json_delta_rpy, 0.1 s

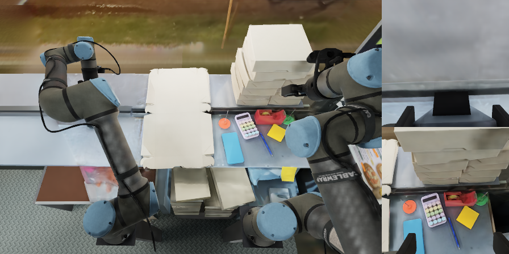R 372 -375 440, 51 -1 -86, -2 -100 0, 88. L 626 537 81, -58 3 -82, -4 -100 0, 87. Camera -84 -30 1004, 50 3 -87, 1 -100 -2

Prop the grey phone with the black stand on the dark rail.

{}
